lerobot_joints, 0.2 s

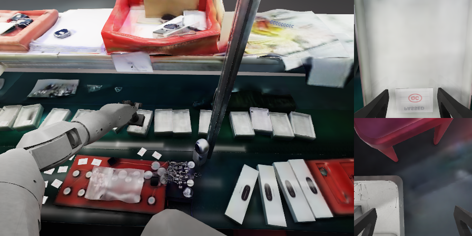R joints 30 -10 -3 77 -7 -31 6, 207 -328 -149, 29 1 -96, -1 -100 -1, 89. L joints 29 49 -50 -50 78 44 -9, 587 580 49, 24 7 -97, 26 -97 -1, 57. Torso joints -113. Base. Head 26 52. Camera 126 78 912, 55 28 -78, 44 -90 -1
{"right_j1.pos": 29.8, "right_j2.pos": -9.9, "right_j3.pos": -3.0, "right_j4.pos": 76.8, "right_j5.pos": -6.5, "right_j6.pos": -30.6, "right_j7.pos": 6.0, "right_grip.pos": 99, "left_j1.pos": 29.4, "left_j2.pos": 49.4, "left_j3.pos": -49.8, "left_j4.pos": -49.6, "left_j5.pos": 78.5, "left_j6.pos": 44.3, "left_j7.pos": -9.2, "left_grip.pos": 63, "t1.pos": -113.0, "forward.pos": 0.0, "left.pos": 0.0, "turn_left.pos": 0.0, "pan.pos": 25.9, "tilt.pos": 51.6}

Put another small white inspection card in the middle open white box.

{"right_j1.pos": 29.8, "right_j2.pos": -9.9, "right_j3.pos": -3.0, "right_j4.pos": 76.8, "right_j5.pos": -6.5, "right_j6.pos": -30.6, "right_j7.pos": 6.0, "right_grip.pos": 99, "left_j1.pos": 29.3, "left_j2.pos": 49.5, "left_j3.pos": -49.8, "left_j4.pos": -50.2, "left_j5.pos": 78.7, "left_j6.pos": 44.5, "left_j7.pos": -9.6, "left_grip.pos": 64, "t1.pos": -113.0, "forward.pos": 0.0, "left.pos": 0.0, "turn_left.pos": 0.0, "pan.pos": 25.8, "tilt.pos": 51.8}
